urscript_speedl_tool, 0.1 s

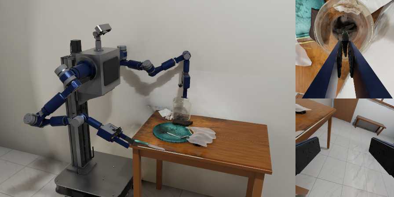R -103 752 1335, 87 38 -31, -21 -26 -94, 86. L 280 687 1934, 0 100 0, 2 0 100, 9. Camera 875, 0 34 94, 100 0 0

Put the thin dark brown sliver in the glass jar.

speedl(in_tool([0.000, 0.000, 0.000, 0.00, 0.00, 0.00]), a=5) # right
rq_move(0) # right
speedl(in_tool([0.003, 0.002, 0.236, 0.00, -0.01, 0.02]), a=5) # left
rq_move(255) # left
